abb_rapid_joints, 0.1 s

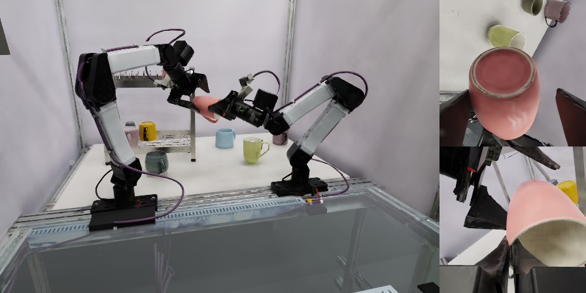R joints 74 56 18 57 28 12, 163 -13 290, 69 66 31, 73 -59 -35, 4. L joints -51 75 83 -53 -10 -93, 226 20 304, 58 -44 -69, 47 -51 72, 89. Camera -824 188 469, 92 -22 -31, -23 -97 0
T_ROB_R: MoveAbsJ [73.8,56.1,18.5,57.3,28.1,11.6], vmax, fine, tool0;
T_ROB_R: g_MoveTo 4.2;
T_ROB_L: MoveAbsJ [-50.9,74.9,83.2,-52.9,-9.6,-92.6], vmax, fine, tool0;
T_ROB_L: g_MoveTo 88.9;

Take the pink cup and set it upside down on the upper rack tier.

T_ROB_R: MoveAbsJ [74.1,56.0,18.5,57.4,27.8,11.9], vmax, fine, tool0;
T_ROB_R: g_MoveTo 0.0;
T_ROB_L: MoveAbsJ [-50.3,76.8,82.7,-52.4,-9.5,-92.5], vmax, fine, tool0;
T_ROB_L: g_MoveTo 89.4;
